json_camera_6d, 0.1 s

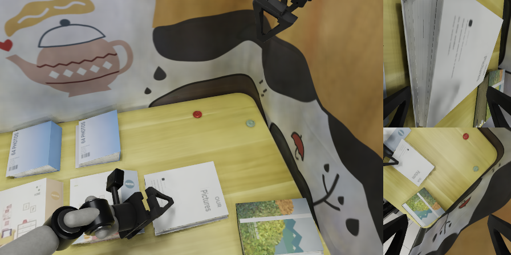R 141 -179 560, -20 50 84, 55 -65 52, 89. L -79 196 791, 64 5 76, 64 -59 -50, 85. Camera 791, 0 -62 -78
{"right": {"position": [0.141, -0.179, 0.560], "rotation": [-0.809, -0.570, 0.146, 0.553, -0.653, 0.517], "gripper": 0.089}, "left": {"position": [-0.079, 0.196, 0.791], "rotation": [-0.423, -0.810, 0.407, 0.637, -0.585, -0.502], "gripper": 0.085}}

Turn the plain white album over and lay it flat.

{"right": {"position": [0.141, -0.179, 0.560], "rotation": [-0.808, -0.570, 0.147, 0.554, -0.652, 0.517], "gripper": 0.090}, "left": {"position": [-0.090, 0.194, 0.779], "rotation": [-0.387, -0.828, 0.406, 0.689, -0.552, -0.470], "gripper": 0.086}}
